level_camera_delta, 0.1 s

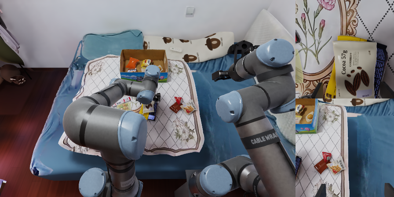R 336 573 485, 1 89 46, 100 -2 1, 88. L -13 920 577, -10 100 2, 99 10 2, 87. Camera 988, -1 83 56, 100 1 0

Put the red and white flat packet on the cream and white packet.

L477453500500500500501
